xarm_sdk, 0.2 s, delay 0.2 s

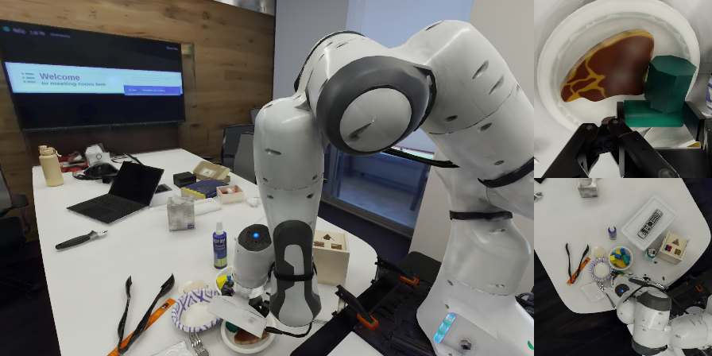R 427 227 34, 31 -14 -94, 84 50 21, 60. Camera -34 567 641, 71 -63 -33, -66 -75 3
arm.set_servo_cartesian([427.5, 226.7, 34.1, 167.4, 15.7, 117.0])
arm.set_gripper_position(583)

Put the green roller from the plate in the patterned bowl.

arm.set_servo_cartesian([416.2, 225.7, 55.5, 167.4, 15.9, 117.2])
arm.set_gripper_position(199)
